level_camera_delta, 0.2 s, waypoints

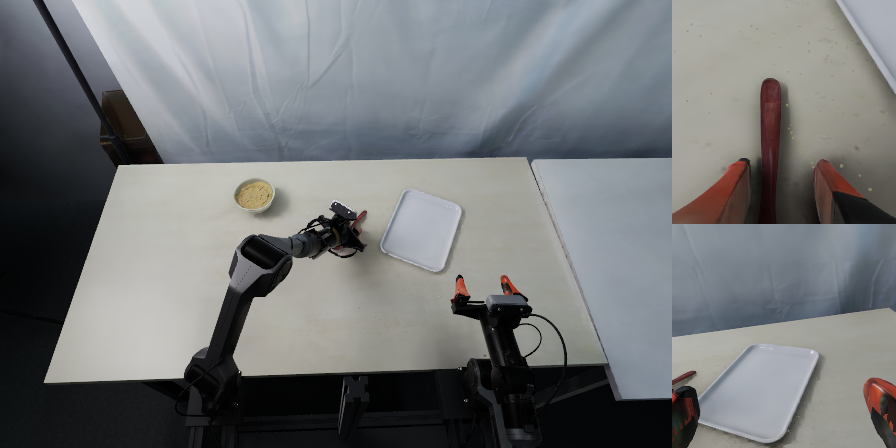R 336 809 372, -1 15 99, 100 9 -1, 100. L 61 1005 637, 49 62 61, 78 0 -62, 33. Camera 1021, 1 84 54, 100 -1 0

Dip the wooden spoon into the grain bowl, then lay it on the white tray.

L500503507500499500499
